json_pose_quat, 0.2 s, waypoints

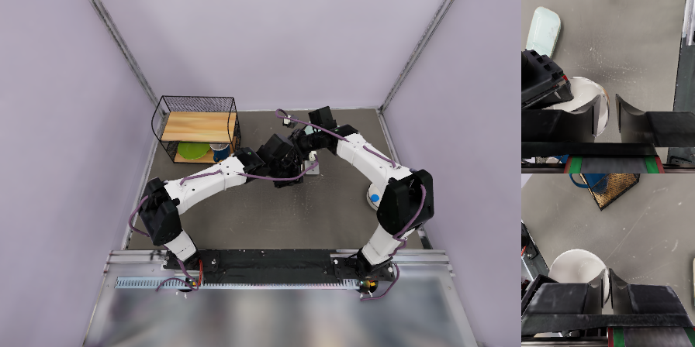R 359 -38 161, 23 71 -67, 84 -49 -24, 10. L 261 -47 168, 18 -67 -72, -98 -6 -19, 31. Camera -104 20 854, 49 6 -87, 5 -100 -3
{"right": {"position": [0.359, -0.038, 0.161], "rotation": [0.290, -0.814, -0.414, -0.286], "gripper": 0.010}, "left": {"position": [0.261, -0.047, 0.168], "rotation": [0.183, 0.652, -0.661, 0.325], "gripper": 0.031}}

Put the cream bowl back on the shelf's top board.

{"right": {"position": [0.360, -0.039, 0.161], "gripper": 0.000}, "left": {"position": [0.263, -0.048, 0.164], "rotation": [0.181, 0.655, -0.658, 0.323]}}
